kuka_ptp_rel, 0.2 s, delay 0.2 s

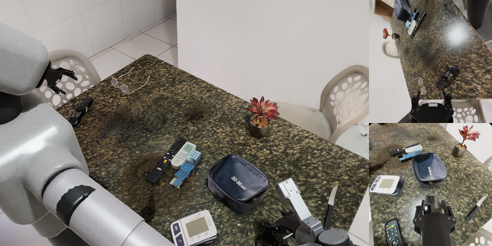R joints 34 75 -42 -51 36 -15 80, 411 -491 102, 32 60 -74, 91 -41 6, 57. L joints 55 50 -60 -116 9 -36 -63, 306 411 171, 55 -34 -76, -71 30 -64, 70. Camera -74 -579 927, 51 48 -72, 68 -73 0

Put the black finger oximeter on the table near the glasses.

R: PTP_REL {A1 5.34, A2 0.07, A3 -9.17, A4 1.97, A5 3.57, A6 -2.63, A7 0.00}
R: GRIP(57.8)
